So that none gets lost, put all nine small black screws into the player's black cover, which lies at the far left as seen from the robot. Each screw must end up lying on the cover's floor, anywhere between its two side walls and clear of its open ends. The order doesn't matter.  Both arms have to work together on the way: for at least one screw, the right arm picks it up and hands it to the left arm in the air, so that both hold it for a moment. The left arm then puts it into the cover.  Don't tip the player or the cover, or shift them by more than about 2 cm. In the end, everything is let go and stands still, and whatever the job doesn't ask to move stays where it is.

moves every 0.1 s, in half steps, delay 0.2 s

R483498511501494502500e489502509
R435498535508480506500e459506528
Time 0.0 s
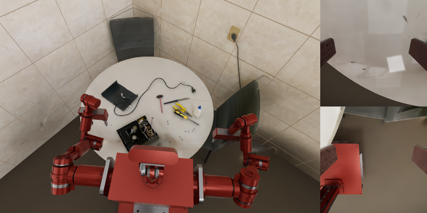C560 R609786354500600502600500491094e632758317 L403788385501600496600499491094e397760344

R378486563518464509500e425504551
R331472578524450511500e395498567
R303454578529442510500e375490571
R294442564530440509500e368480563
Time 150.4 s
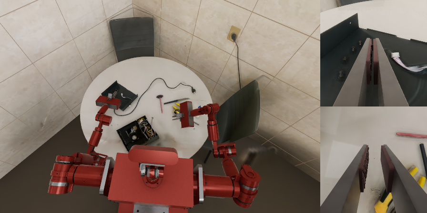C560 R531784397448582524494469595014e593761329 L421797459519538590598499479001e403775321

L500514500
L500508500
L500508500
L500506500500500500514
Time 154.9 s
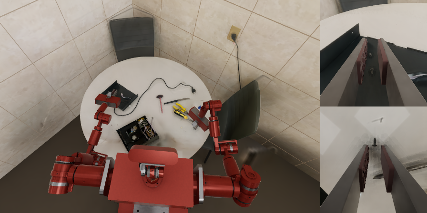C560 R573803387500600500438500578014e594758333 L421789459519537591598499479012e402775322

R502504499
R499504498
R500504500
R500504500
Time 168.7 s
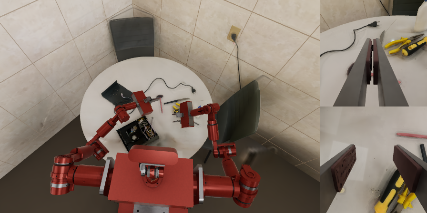C560 R531784397448582523494469595046e593761329 L494769436571537560560513421001e405767336

L240584580493428488500e484536433
L254584543492436491500e487530436
L292570514493450495500e491522448
L341554498497464500500e493516459
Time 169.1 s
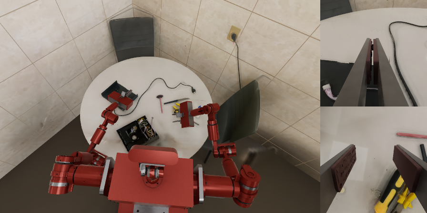C560 R531784397448582523494469595046e593761329 L440786455534536587593500464001e402774324

L404534493499478498500e494510474
L466514497500492500500e497504490
L494502499
hold
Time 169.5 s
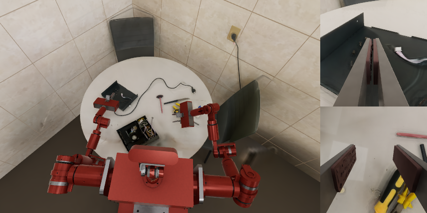C560 R531784397448582523494469595046e593761329 L417794454517537591598499481001e401777317

hold
hold
L500508500
L500516500
L500518500
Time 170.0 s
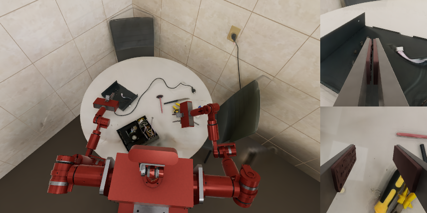C560 R531784397448582523494469595046e593761329 L417794454517537591598500481001e400777317

L500510500
L502510499
L500512500
L500514500
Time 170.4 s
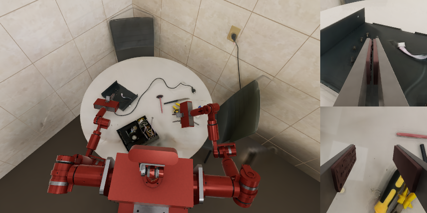C560 R531784397448582523494469595046e593761329 L417797454517537591598500481001e401777316

L500512500
L500508500
L500508500
L500508500
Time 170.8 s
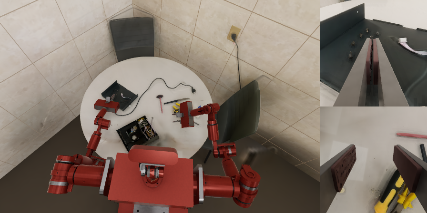C560 R531784397448582523494469595046e593761329 L417799454517537591598499482001e401777316

L500504500
L500502500500500500514
L500500500500500500511
hold
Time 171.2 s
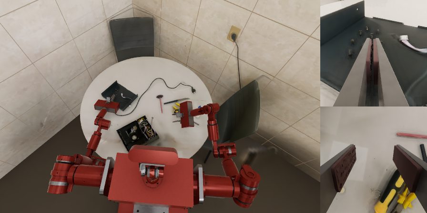C560 R531784397448582523494469595046e593761329 L417801454517537591598499482008e401777316

hold
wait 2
L500484500
L500468500
L500478500
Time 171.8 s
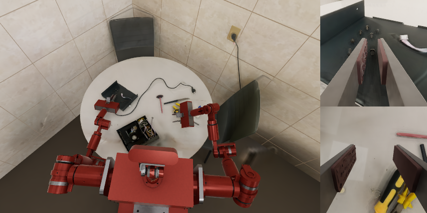C560 R531784397448582523494469595046e593761329 L417800454517537591598499482012e401777316

L500496500
hold
hold
L497468484500500500526
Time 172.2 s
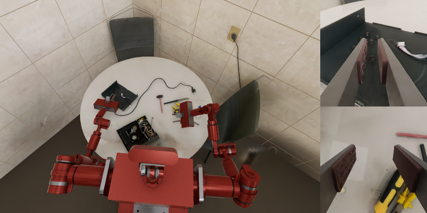C560 R531784397448582523494469595046e593761329 L417797454517537591598499482012e401777316

L495436468500500500526
L494446474500500500540
L495472484498500501540
L497478487500500500540
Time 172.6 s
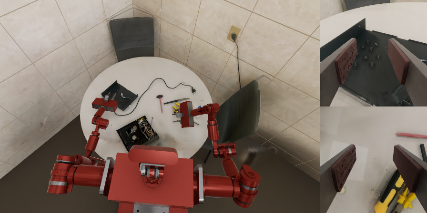C560 R531784397448582523494469595046e593761329 L416787450517536591598500481053e399778314

L498476488502500499521
L498478488499500498506
L497476487
L498486491
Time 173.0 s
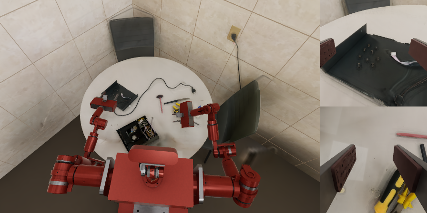C560 R531784397448582523494469595046e593761329 L416783447517537591598500481094e398778313

L499496498
hold
hold
hold
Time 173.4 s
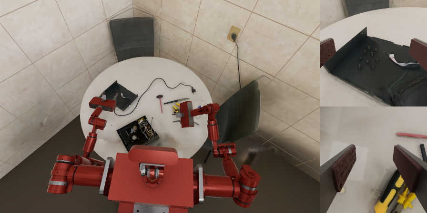C560 R531784397448582523494469595046e593761329 L415780446518537591598500481094e398778313

hold
hold
hold
hold
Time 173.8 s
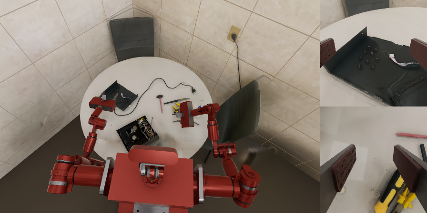C560 R531784397448582523494469595046e593761329 L415780446518537591598499481094e398778313

hold
hold
hold
hold
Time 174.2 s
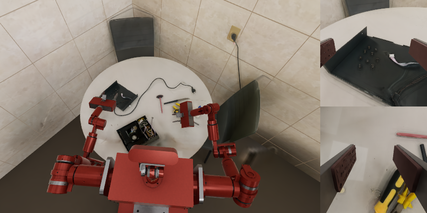C560 R531784397448582523494469595046e593761329 L415780446518537591598499481094e398778313

hold
hold
hold
hold
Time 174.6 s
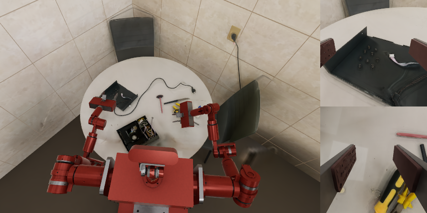C560 R531784397448582523494469595046e593761329 L415780446518537591598499481094e398778313

done
